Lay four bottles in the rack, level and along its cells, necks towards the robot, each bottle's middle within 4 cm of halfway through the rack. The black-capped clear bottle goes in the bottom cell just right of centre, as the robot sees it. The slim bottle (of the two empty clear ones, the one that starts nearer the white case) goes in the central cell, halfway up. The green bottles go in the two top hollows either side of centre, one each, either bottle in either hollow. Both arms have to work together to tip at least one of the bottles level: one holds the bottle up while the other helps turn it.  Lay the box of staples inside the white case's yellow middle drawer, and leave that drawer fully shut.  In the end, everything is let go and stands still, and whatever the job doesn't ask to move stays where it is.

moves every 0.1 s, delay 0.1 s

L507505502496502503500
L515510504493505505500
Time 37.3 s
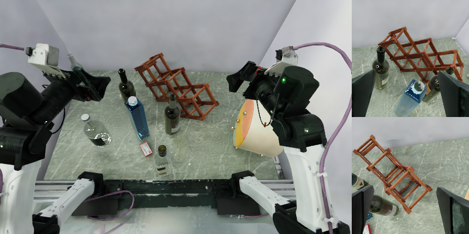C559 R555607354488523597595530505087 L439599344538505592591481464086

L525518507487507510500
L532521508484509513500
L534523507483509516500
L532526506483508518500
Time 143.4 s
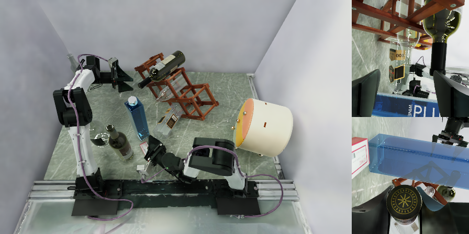C559 R471696334423513563486401503027 L447673401597514518516402490074

R496498504
R496499505499499501490
R496500505
R496500506499499501490
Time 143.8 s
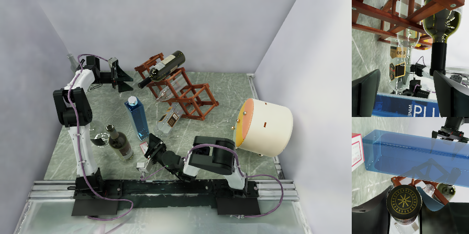C559 R471695337425512565487401503027 L447673401597514518516402490074

R495502504
R495502504499499500490
R495504504
R496505506499499500490
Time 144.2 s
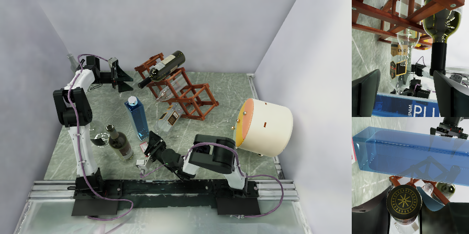C559 R471694339425510566489401503027 L447673401597514518516402490074

R497506505
R498507506
R498508506
R499508507
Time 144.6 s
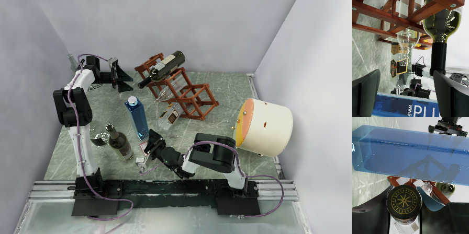C559 R471693341426509567491400503027 L447673401597514518516402490074

R498508505
R497508504499498499490
R497507504
R497507505
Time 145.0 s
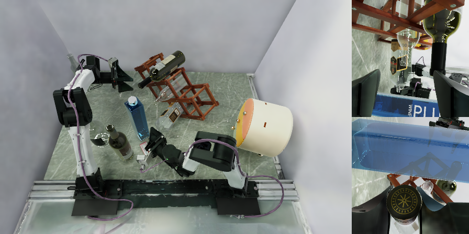C559 R472693344427509568491400503027 L447673401597514518516402490074

R497507505
R498507505499498499490
R498507505
R498507505499499499490
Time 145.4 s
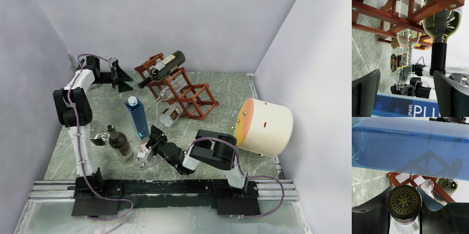C559 R473693346427508568492400503027 L447673401597514518516402490074

R499508505
R498507506
R499508507499500499490
R498508508
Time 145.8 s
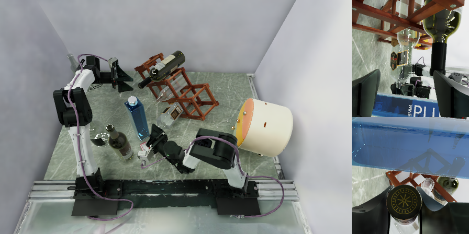C559 R473693348428508569492400503027 L447673401597514518516402490074

R498508506
R498508506499500498490
R498509506
R498509508499500498490
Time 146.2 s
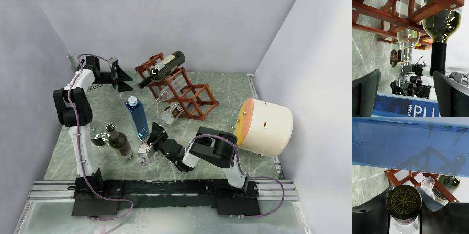C559 R474692350429508570493400503027 L447673401597514518516402490074

R499509507
R499509507499500498490
R499510507499500498490
R499509508499501499490
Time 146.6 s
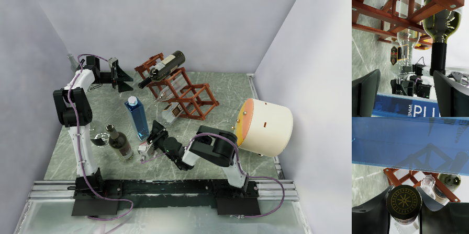C559 R474692353431507572493400503027 L447673401597514518516402490074

R499509507
R500509506
R500509506499500498490
R500509507
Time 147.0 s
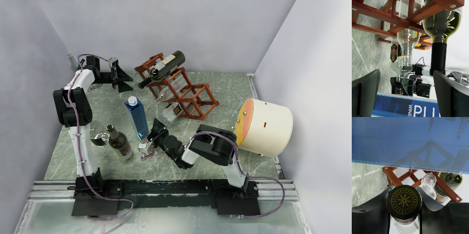C559 R475692355432507573494400503027 L447673401597514518516402490074

R499509506499500499490
R500509507
R500509507499500499490
R501508507499501499490
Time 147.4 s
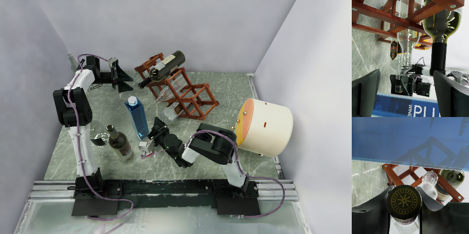C559 R476692358434507575494400504027 L447673401597514518516402490074

R499508505
R499507505
R500508507499500499490
R502508509499501499490
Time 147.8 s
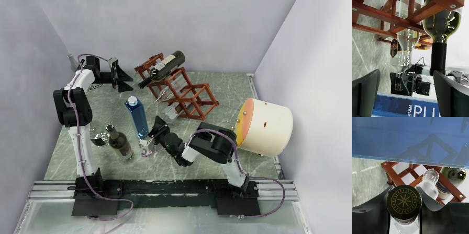C559 R477692359435507576494400504027 L447673401597514518516402490074

R501508508
R500508507
R500508507499500499490
R500507508
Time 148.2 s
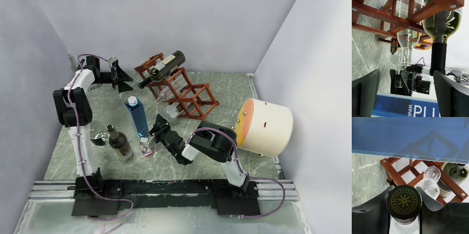C559 R478692362437506577494400504027 L447673401597514518516402490074

R500508507499500499490
R500508506
R500509506499500498490
R500509507
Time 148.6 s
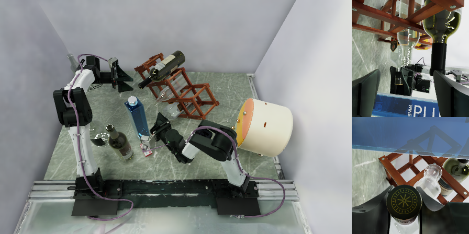C559 R479692364438506578495400504027 L447673401597514518516402490074

R499509506
R500510506
R500511506498499498490
R501511506498499498490
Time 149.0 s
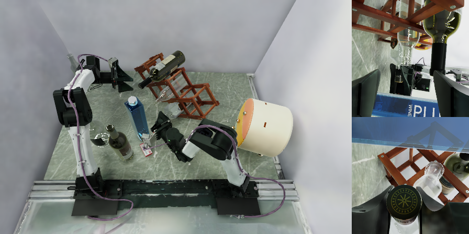C559 R481692367440506580495400504027 L447673401597514518516402490074

R500511505498499498490
R498511503498498498490
R497510501498498498490
R496510500498497498490
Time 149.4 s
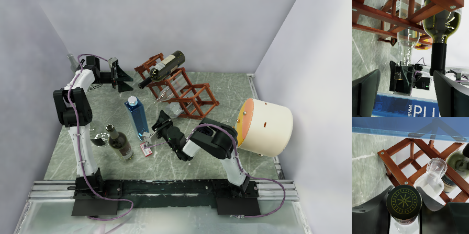C559 R482693368441507580494400504027 L447673401597514518516402490074

R495510499498497498490
R495510499498497498490
R495510499498497498490
R495509499498497498490
R496508499499498499490
R498504499
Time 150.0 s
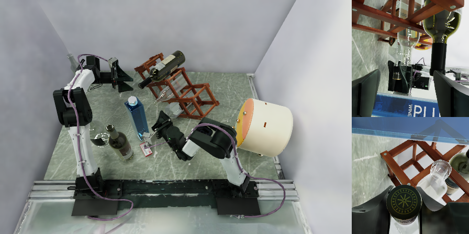C559 R481695368440509580493400505027 L447673401597514518516402490074

hold
R500497499
R500496500
R500496500
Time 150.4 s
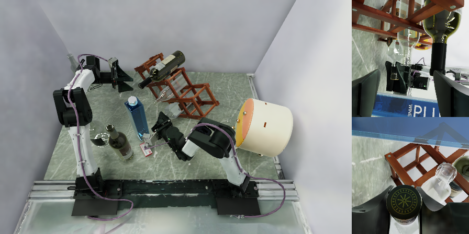C559 R481696368439510579492401506027 L447673401597514518516402490074

R500496500
R500496500
R500496500
R500496500
R500496500
R500496500
R500497500
R500498500
hold
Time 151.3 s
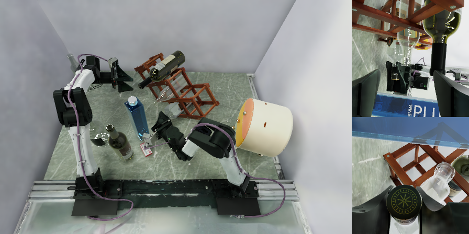C559 R481696368439509579492400505027 L447673401597514518516402490074

hold
hold
hold
hold
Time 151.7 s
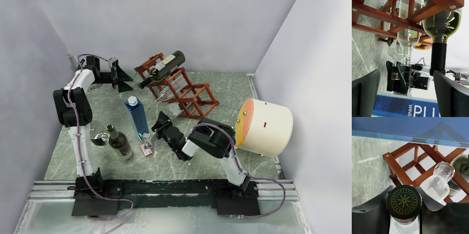C559 R481695368440509579493400505027 L447673401597514518516402490074

hold
R505502502499499498490
R510503504499498496490
R513505507499498496490
R516506510499498496490
R516508510499497497490
R515509509499496497490
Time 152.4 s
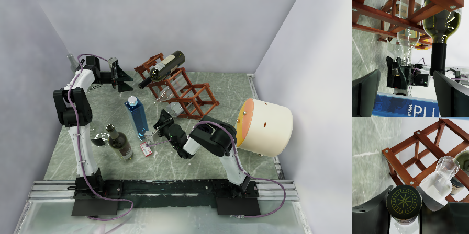C559 R484696372440509580492400506027 L447673401597514518516402490074

R515509509499496497490
R516510509500497497490
R512516503497497497490
R509522497495497496490
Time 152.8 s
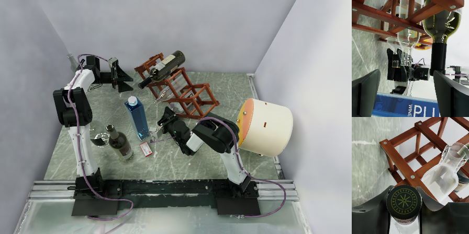C559 R489696377441509580492400505027 L447673401597514518516402490074

R505530492492497495490
R504536489490497494490
R505538489488497494490
R506540488487497494490
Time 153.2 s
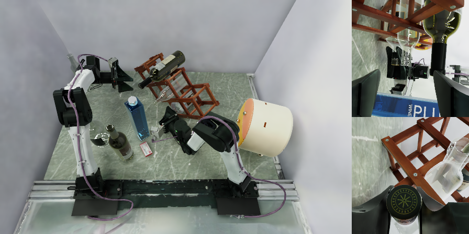C559 R490697377441510580492401507027 L447673401597514518516402490074

R506538489488497494540
R506539489488498494540
R506540488487498494539
R507543488486498494506
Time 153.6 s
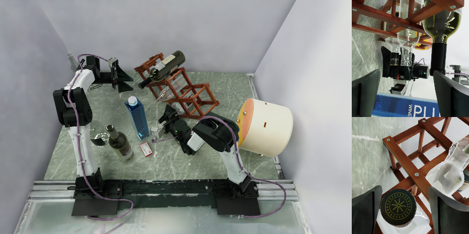C559 R490697377441510580491401506065 L447673401597514518516402490074

R507545488485498494500
R508546487484498494500
R513543475485498494500
R518540463486499494500
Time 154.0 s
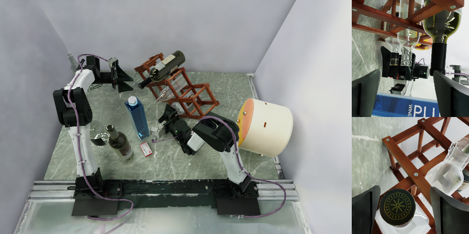C559 R490697377440510580491401506068 L447673401597514518516402490074

R523536454486499493500
R520524455488499495500
R515514463490499497500
R513501468492500499500
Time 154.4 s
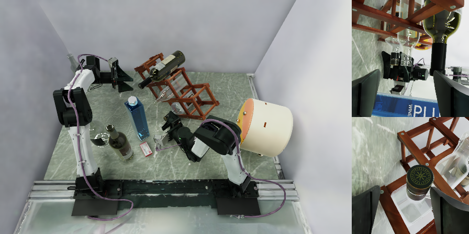C559 R495700368440515579487401509068 L447673401597514518516402490074

R513494468492500499500
R511503473491499497500
R509517480489499495500
R509538487486500492500
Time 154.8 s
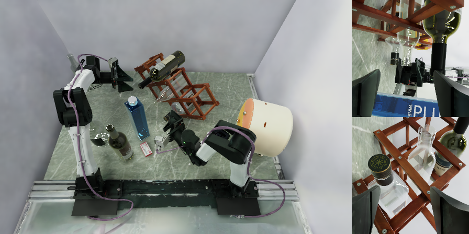C559 R496686362439505579495400502068 L447673401597514518516402490074

R510551489484500489500
R509550488485499489500
R508549488485499490500
R507546489486499491500
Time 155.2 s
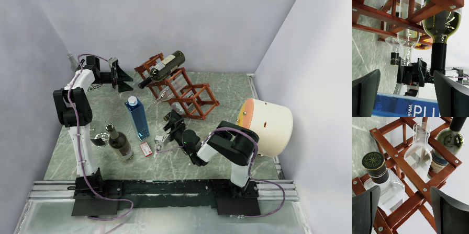C559 R497687361440506580493400503068 L447673401597514518516402490074

R504537492488499493500
R502525495491499495500
R501514497495499497500
R500507499497499498500
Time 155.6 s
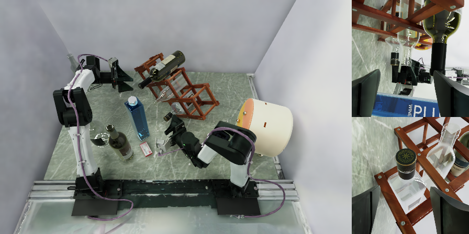C559 R498696359441518579488402513068 L447673401597514518516402490074

R499502499
hold
R499498500
R499496501
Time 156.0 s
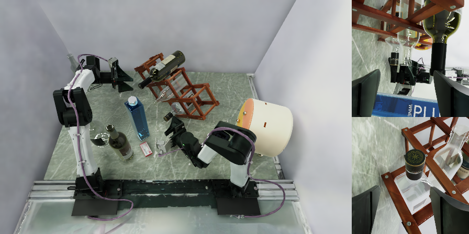C559 R499698359441521578486402516068 L447673401597514518516402490074

R499496501
R500496501
R500496501
R500496501
R500496501
R500496501
R500496501
R500496501
R500496501
R500497501
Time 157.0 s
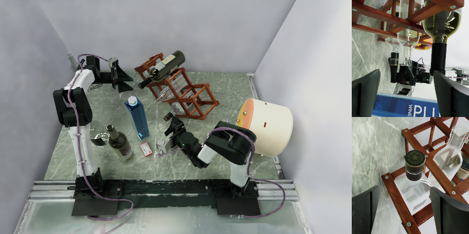C559 R498698359440521577486402516068 L447673401597514518516402490074

R500497501
R500498501
hold
hold
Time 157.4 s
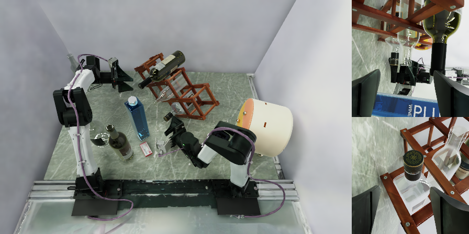C559 R498697359440520578486402515068 L447673401597514518516402490074

R500496494497501503500 L498488497504499501500
R500494488493502507500 L496476494508499502500
R496492485490504511500 L496462488513499503500
R492496483486504513500 L496449485518499504500
R492504485485505511500 L497449483518499505500
R489507489483506511500 L499452481519499505506
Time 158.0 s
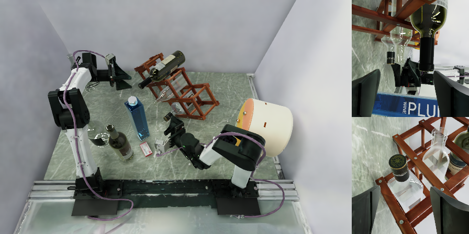C559 R496691355438517577498402519068 L446664398597514519518403482074

R485504492483507512500 L501459480518499506506
R482500494484508513500 L501465480516499506505
R481496494485508514500 L502463480518499507506
R481497493484509514500 L502461479520499507506
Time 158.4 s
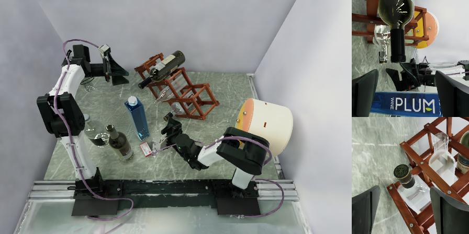C559 R491690352439519577510406531068 L447650392597514522521408466080

R482497493485509513500 L503464478518499507500
R482494491485509514500 L503464477519499506500
R482493489485510514500 L504465477519499506500
R484492489485510514500 L503469478517498506500
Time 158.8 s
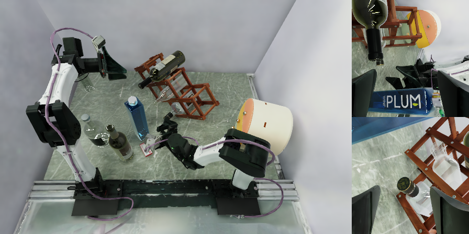C559 R485687350441520578525412541068 L448637385596515524525416451084

R483489488485510514500 L504467479519498507500
R485488487485510514500 L503466479520498507500
R486489487486510513500 L503469480519498506500
R486487485486510514500 L504469478519498506500
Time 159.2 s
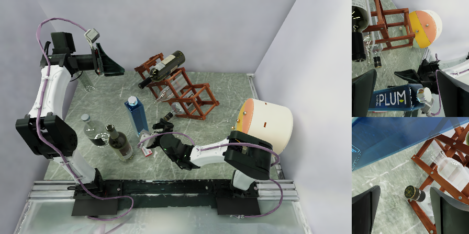C559 R479683346443520579540422549068 L449626377595514527529427438084

R486485484486510514500 L504470478519497506500
R487485484487509514500 L504472480518497506500
R486478480486508516500 L503482488513498505500
R486475477484507518500 L502493497508498504500
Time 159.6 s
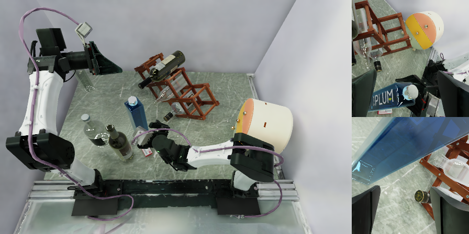C559 R473677342444521580553435554068 L450615369594513531532439427084

R490480481487506514500 L501502505504499503500
R491477478486504515500 L501505508502498502500
R492478475485503514500 L501505507
R493482476487502511500 L501505507
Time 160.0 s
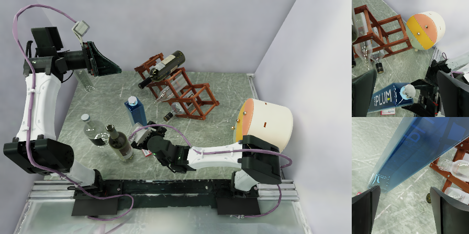C559 R469669336443521579564451559068 L450613368594513532533443425084

R490477472487499513500 L501504506
R489476470486497514500 L501504505
R491482474487497512500 L501503503
R484479470487494513500 L500503502
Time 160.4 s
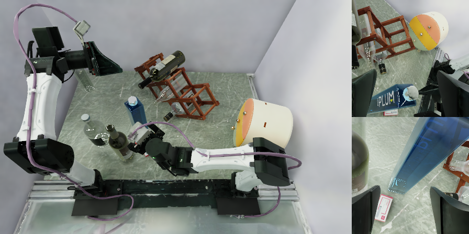C559 R466662328438521576569468565068 L450614369593514533535445424084

R480481470487493512500 L500502501
R479484471488492511500
R477488477489492509500
R477492485491493507500
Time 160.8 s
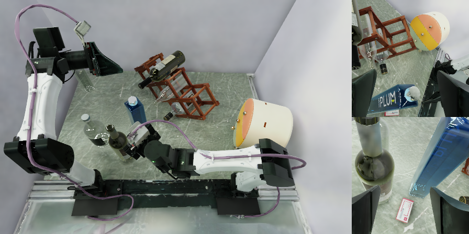C559 R461656321431520570568484572068 L450614369593514533535445424084

R477494490493495505500
R478498492494495503500
R480505494495496501500
R483507495495497500500
